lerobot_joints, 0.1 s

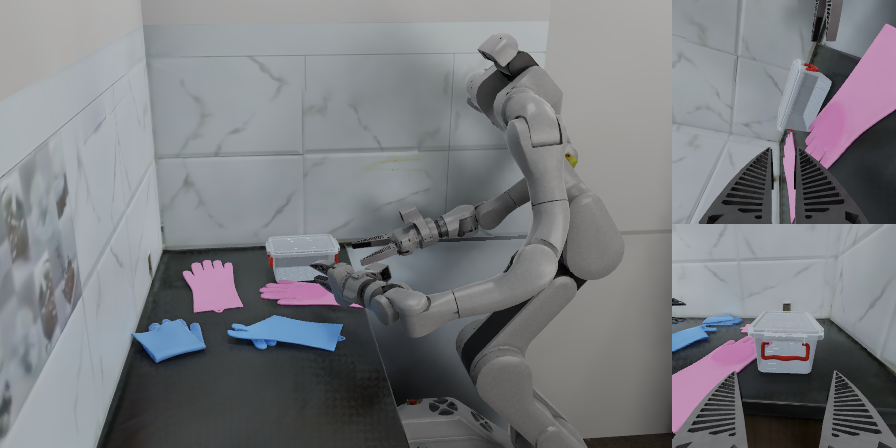R joints -113 3 6 -115 2 23 11, 321 -240 56, 96 7 -25, 7 -100 0, 119. L joints 56 29 4 -84 55 -61 -7, 467 22 118, 44 -89 -15, -28 2 -96, 30. Camera 598 1721 872, -10 -93 -34, -99 10 0
{"right_j1.pos": -112.5, "right_j2.pos": 2.9, "right_j3.pos": 6.4, "right_j4.pos": -115.3, "right_j5.pos": 2.0, "right_j6.pos": 22.8, "right_j7.pos": 11.2, "right_grip.pos": 99, "left_j1.pos": 55.6, "left_j2.pos": 29.5, "left_j3.pos": 4.4, "left_j4.pos": -84.5, "left_j5.pos": 54.9, "left_j6.pos": -61.3, "left_j7.pos": -7.3, "left_grip.pos": 25}

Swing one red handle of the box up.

{"right_j1.pos": -110.9, "right_j2.pos": 2.8, "right_j3.pos": 6.2, "right_j4.pos": -114.7, "right_j5.pos": 2.1, "right_j6.pos": 21.6, "right_j7.pos": 11.2, "right_grip.pos": 100, "left_j1.pos": 55.6, "left_j2.pos": 29.5, "left_j3.pos": 4.4, "left_j4.pos": -84.5, "left_j5.pos": 54.9, "left_j6.pos": -61.3, "left_j7.pos": -7.3, "left_grip.pos": 25}
